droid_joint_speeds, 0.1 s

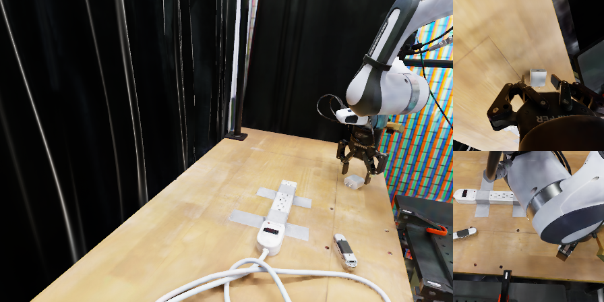R joints -21 18 -15 -152 26 168 -119, 300 -273 29, 0 0 -100, -84 54 0, 70. Camera 430 578 426, 29 -87 -40, -94 -33 4

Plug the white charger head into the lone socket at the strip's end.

[-0.10, 0.10, 0.12, 0.04, 0.09, 0.07, -0.07, 0.20]
